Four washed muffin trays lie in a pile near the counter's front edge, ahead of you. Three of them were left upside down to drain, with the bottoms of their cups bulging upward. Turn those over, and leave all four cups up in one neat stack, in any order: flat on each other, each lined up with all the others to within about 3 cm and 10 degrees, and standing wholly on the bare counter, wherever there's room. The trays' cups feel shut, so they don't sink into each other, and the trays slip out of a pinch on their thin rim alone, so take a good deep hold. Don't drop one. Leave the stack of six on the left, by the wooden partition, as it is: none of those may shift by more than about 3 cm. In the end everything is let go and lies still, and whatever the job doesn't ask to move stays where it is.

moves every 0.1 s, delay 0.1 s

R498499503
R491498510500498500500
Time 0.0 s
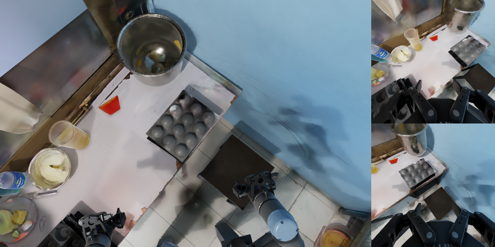C577 R560768255490589545597498526087 L424767222488588546597500524088

R480496522500496500500
R467493537500493500500
R452493553499491500500
R438495569499488500500
R424500584499486500500
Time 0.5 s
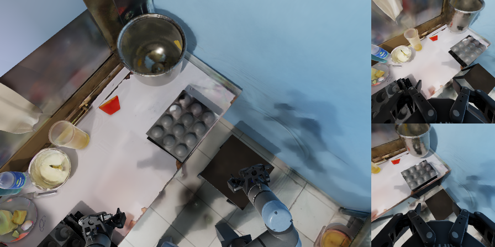C577 R552766265487589544595498531087 L424767222488588546597500524088

R412508597499484500500
R429509578499487500500
R421518585499486500500
R414530592499485500500
R430526574500488500500
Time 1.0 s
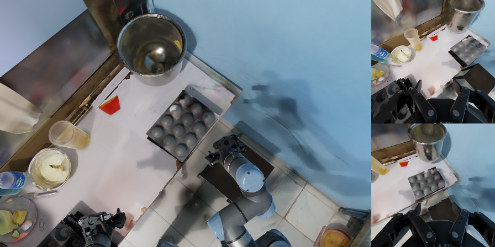C577 R528769290481589540589499545087 L424767222488588546597500524088

R420540584500486501500
R412554590500484501500
R429546572500487501500
R421561579500485501500
R416575582500484501500
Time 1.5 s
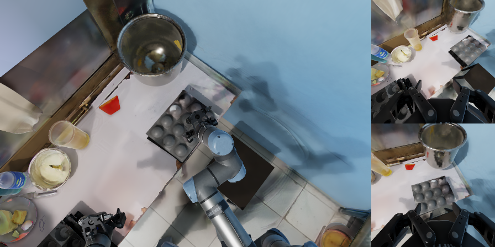C577 R504782315475589537582499557087 L424767222488588546597500524088

R433563565500487501500
R428577568500486501500
R427587566501486501500
R443571552501489501500
R441581551501488501500
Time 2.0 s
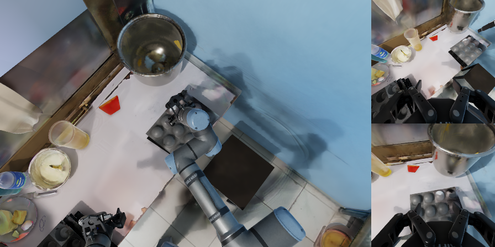C577 R482805336469589533573500569087 L424767222488588546597500524088

R443586547501488501500
R444591545501488501500
R449589540501488501500
R458578532501490501500
R469560523500493501500
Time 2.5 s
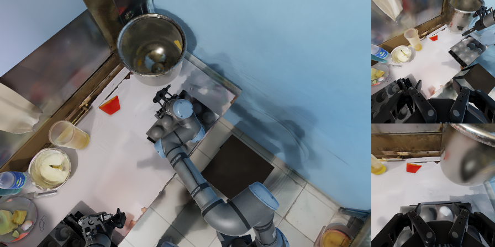C577 R466830349464589530564500577087 L424767222488588546597500524088

R480539514500495501500
R488523508
R493512504
R496506502
R498503501
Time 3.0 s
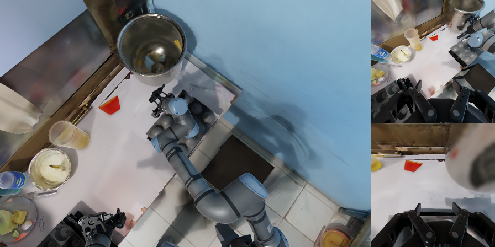C577 R462839352463588528561500580087 L424767222488588546597500524088

hold
hold
hold
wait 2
R500505500500500499491
R500511500500500499491
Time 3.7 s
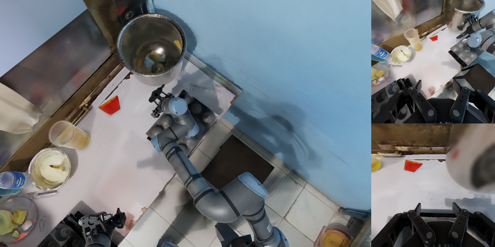C577 R461840352462588528560500580087 L424767222488588546597500524088

R500517500500500499491
R500519500
R501522500500500500489
R501523500500500500491
R500525500500500500491
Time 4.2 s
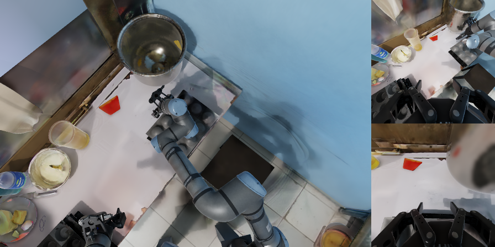C577 R461845352463588528560500580078 L424767222488588546597500524088

R500523500500500500491
R504522497500500500494
R508519494
R510516492
R514512490
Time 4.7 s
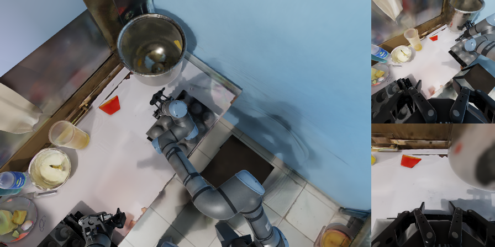C577 R462851351463588528560500580067 L424767222488588546597500524088

R517506489
R519502487
R518500488
R519499487
R519499486
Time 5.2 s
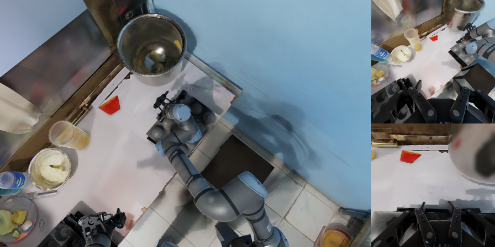C577 R467853348463588528560500580066 L424767222488588546597500524088

R520498486
R519499487
R519498486
R519497486
R520497486
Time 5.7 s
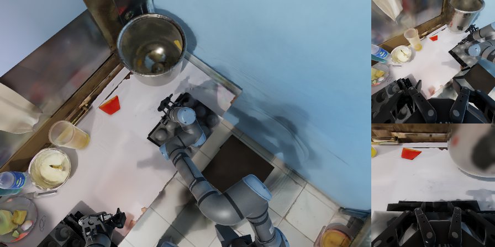C577 R472853344463588528560500580066 L424767222488588546597500524088

R517497488
R516488489
R514479490
R516478489
R517481488
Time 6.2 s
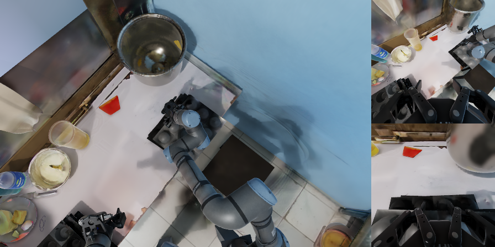C577 R476850340463588528560500580066 L424767222488588546597500524088

R519485487
R516490489
R516494488
R517496488
R518497487
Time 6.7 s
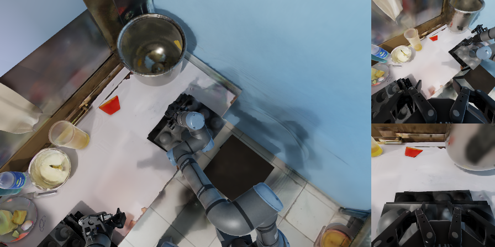C577 R481846337463588528560500580066 L424767222488588546597500524088

R518498487
R518498487
R519499486
R520499486
R519499487
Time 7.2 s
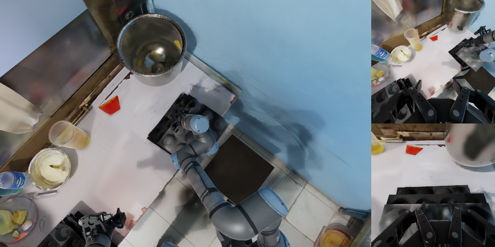C577 R486846333463588528560500580066 L424767222488588546597500524088

R519499486
R519499486
R520499485
R518499487
R516485488500501501500
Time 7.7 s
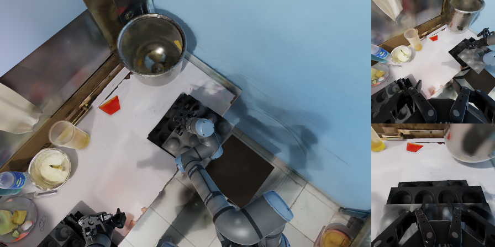C577 R492846329463588528560500580066 L424767222488588546597500524088

R514471490500502503500
R512466491500507510500
R511466492501511516500
R510469493501515521500
R509472494501517525500
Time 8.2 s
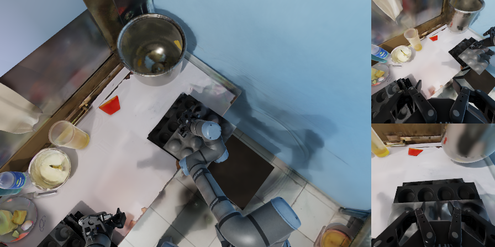C577 R495838326457585531565505576066 L424767222488588546597500524088

R509474494501518527500
R509475494502519528500
R509475494502519528500
R509475494502519528500
R507481495501514521500
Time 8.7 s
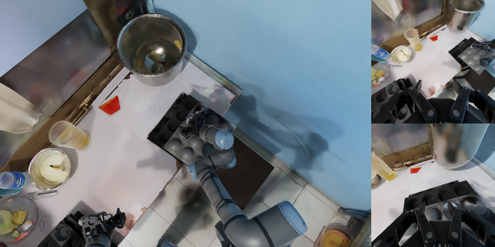C577 R497831325442570542574524563066 L424767222488588546597500524088

R505487496501510514500
R503493497500505508500
R502498499500503504500
hold
hold
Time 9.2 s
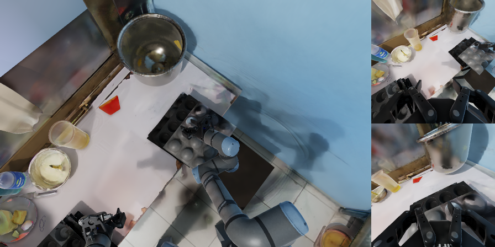C577 R498827324437562548575533557066 L424767222488588546597500524088

hold
hold
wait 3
R504501498499501501500
R514503495497504504500
R529505489495510509500
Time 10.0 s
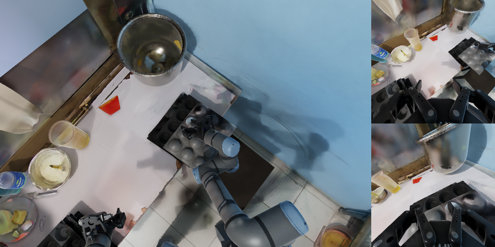C577 R499828324437562548576534556066 L424767222488588546597500524088

R545506481492515516500
R561506471490521521500
R574505460488525527500
R582503449486528530500
R586500440486528533500
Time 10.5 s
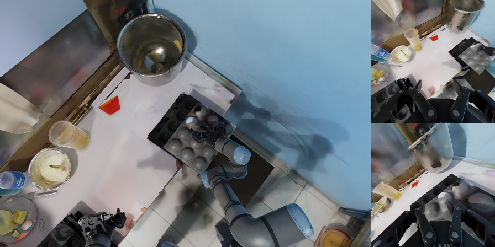C577 R516830316436554554576553536066 L424767222488588546597500524088

R584497433486528534500
R577493430487526533500
R567491432488522530500
R554489439490518525500
R539490453493513519500
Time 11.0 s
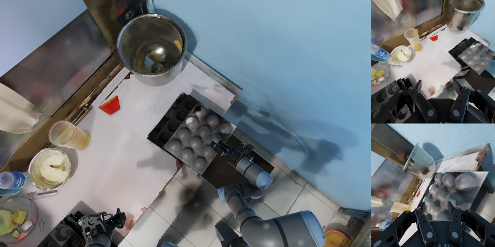C577 R540830297436542565560580507066 L424767222488588546597500524088

R525492468496508513500
R514495481498505508500
R507496490499503504500
R503498495
R501499498
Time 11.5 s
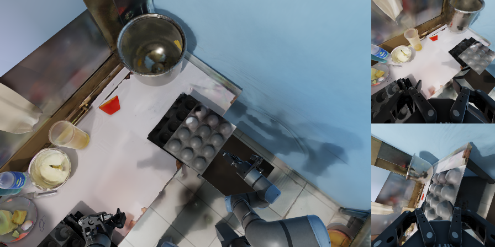C577 R546828289437538568551586500066 L424767222488588546597500524088

hold
hold
hold
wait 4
R500506501500500505500
R500512502500500510500
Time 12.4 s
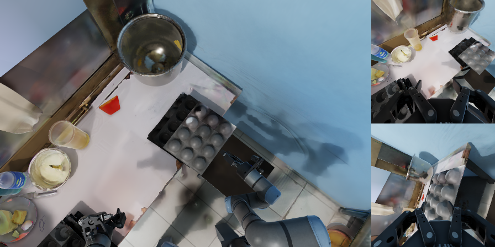C577 R546828289437537568551586500066 L424767222488588546597500524088

R500517503500501515500
R500516502499501514500
R500518502499502516500
R500520502499502517500
R500522502499502519500
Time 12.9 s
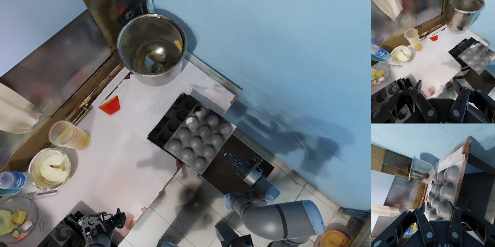C577 R545832290433528569538592499066 L424767222488588546597500524088

R500519502500501516500
R500519502500501517500
R500520502500501518500
R500522502500502519500
R500519501499502516500
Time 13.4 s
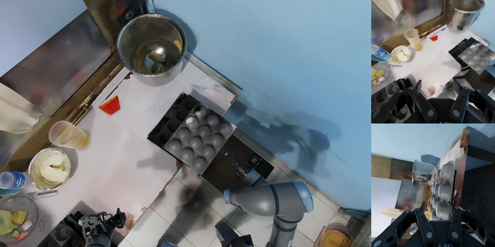C577 R545838291430516570520598498066 L424767222488588546597500524088

R497517503500500514492
R493516506500499512492
R490515508501497511492
R487515510501497511490
R487513509501497509500
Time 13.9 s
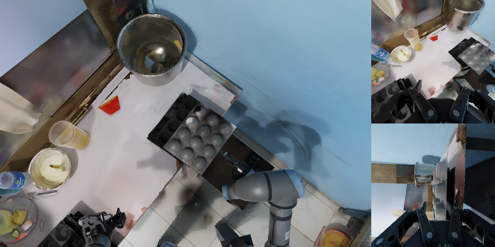C577 R544842293428505570506600499058 L424767222488588546597500524088

R485510510501496507492
R484508511500495504492
R482506512500494502494
R481504513500493501494
R480504514500493501500
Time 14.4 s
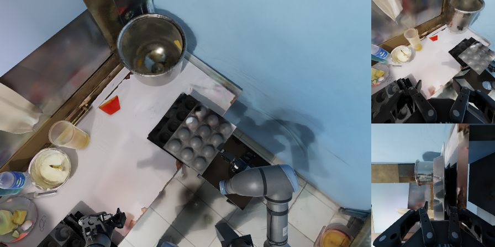C577 R539845296425501566501600500050 L424767222488588546597500524088

R480503514500493501500
R480503514500493501500
R480503514500493501500
R483503512500495500500
R486502510500497500500
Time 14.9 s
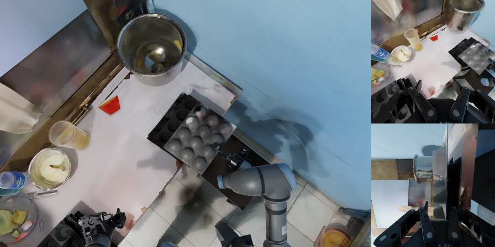C577 R533845300421500561500600500050 L424767222488588546597500524088

R491502506500498500460
R494502504500499500460
R497502502500500500460
R499502501
R500502500499500500463
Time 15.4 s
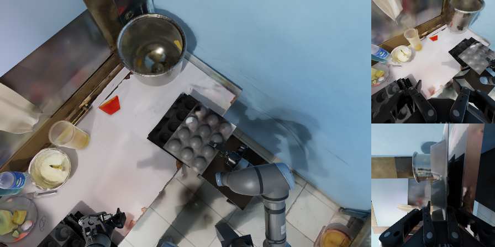C577 R530845302420500559500600501029 L424767222488588546597500524088

R500502500499500500471
R500502500499500500471
R500502500499500500471
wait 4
R500492500
R500483500
R500472500
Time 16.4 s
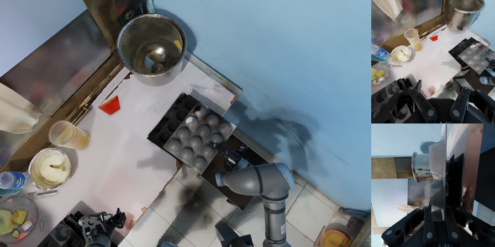C577 R530845302420501559500600499030 L424767222488588546597500524088

R500463500
R499456499508500495490
R498451499515500490490
R496449498521500485490
R494448497525500482490
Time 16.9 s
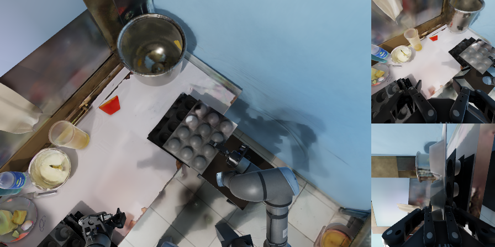C577 R530834302420501560505600505029 L424767222488588546597500524088

R492448496527500480490
R490448495529500480490
R488449494529500479490
R487450493529499479490
R487452493529499479490
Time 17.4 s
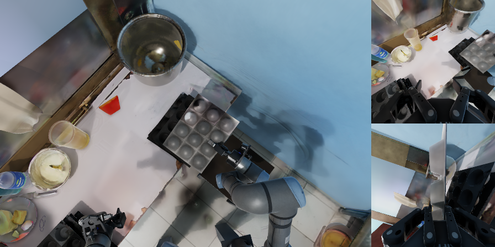C577 R527820301420501560525591532029 L424767222488588546597500524088

R486453493529499479490
R486456493529500479490
R486458493529500479490
R486461493529500479490
R487463493530500479490
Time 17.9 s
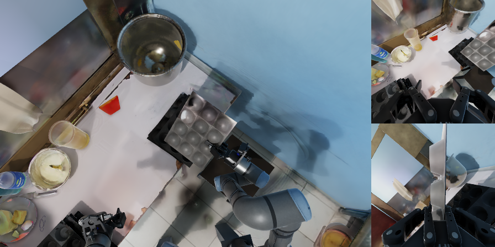C577 R523808299420501559543571556029 L424767222488588546597500524088

R488466493530500479490
R489468494530500479490
R488469494529500479490
R487468493529500480490
R485465493529500480490
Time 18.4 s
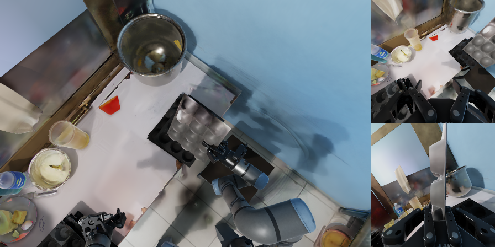C577 R519799297420501560555540573029 L424767222488588546597500524088

R484462492529499480490
R482460491529499479490
R481459490529500479490
R480458490529500479490
R480458489529500479490
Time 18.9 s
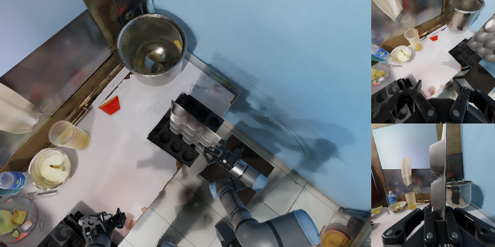C577 R514789295420501559559505580029 L424767222488588546597500524088

R479457489529500479490
R478457489529500479490
R483466491523500484490
R489476493516500490490
R494485495510500494490
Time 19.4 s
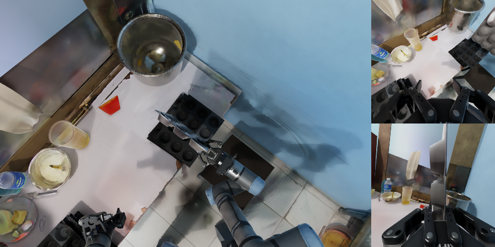C577 R508778292420501560557472577029 L424767222488588546597500524088

R497491497505500497490
R499493498503500499490
R500495499
R500495499
R500497499
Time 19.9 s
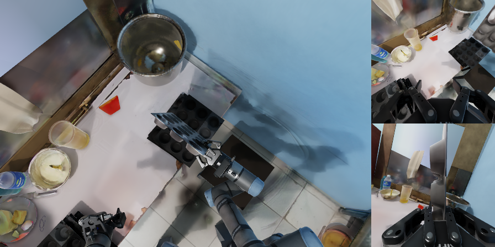C577 R507776292420501560556467576029 L424767222488588546597500524088

R500497499
R500499500
hold
hold
hold
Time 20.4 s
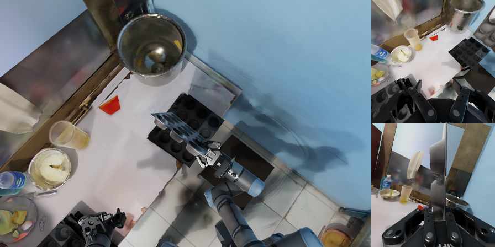C577 R507775292420500560556467576029 L424767222488588546597500524088

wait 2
R498503500500499499490
R492507500502499497490
R482514500505497494490
R469522500509496490490
R456532499513494487490
R443541497516492483490
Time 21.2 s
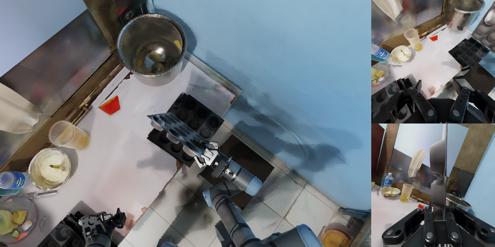C577 R503779292418502558552461576029 L424767222488588546597500524088

R432550493520491480490
R422558488523489478490
R415565482526487476490
R409571476529486475490
R407575469531484474490
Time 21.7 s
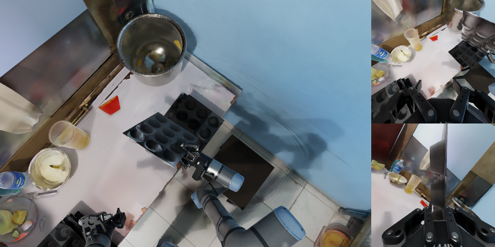C577 R481796289413508549533435568029 L424767222488588546597500524088

R406578462532483474490
R408580455533482475490
R412580450533482476490
R418579446533481477490
R426576445532482479490
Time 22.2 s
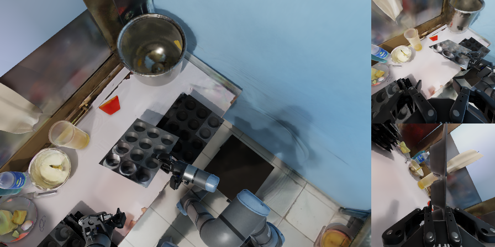C577 R453820277409517538502411545029 L424767222488588546597500524088

R434571445530482481490
R443564448528484483490
R453555453524486486490
R464544461520488489490
R474532471515491492490
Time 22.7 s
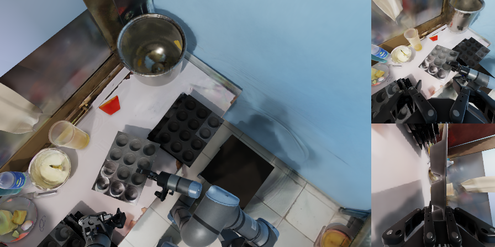C577 R435839261407524528480403516029 L424767222488588546597500524088

R484520481509494495490
R491511489505497497490
R495506494503499498490
R498502497
R499501498
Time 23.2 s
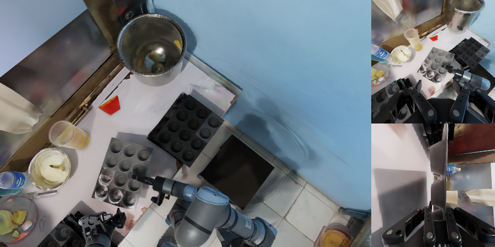C577 R431844257407526525475403507029 L424767222488588546597500524088

hold
hold
hold
hold
hold
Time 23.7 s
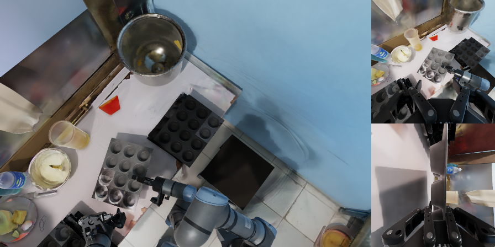C577 R431845256407527526474404507029 L424767222488588546597500524088

hold
R499505500
R498511500
R498517499
R497522498
R498520498
R498521498
R498522498
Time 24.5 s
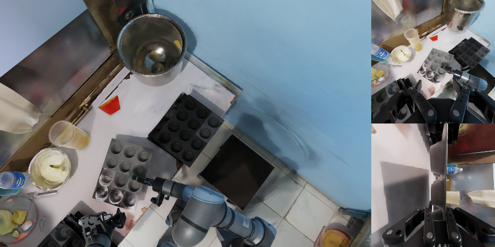C577 R431849256407526526475404507029 L424767222488588546597500524088

R497523498
R497525498
R497521499
R497517499497500493514
R497514500495500485511
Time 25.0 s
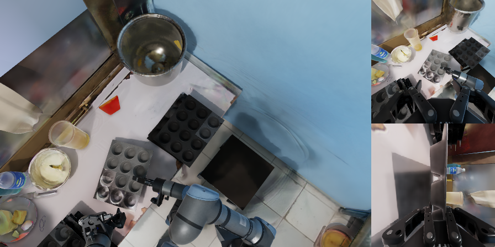C577 R430855255407526526474404507029 L424767222488588546597500524088

R499511500493500478524
R501508500492500473524
R505510498491500469537
R507508498491500468527
R504509498491499468532
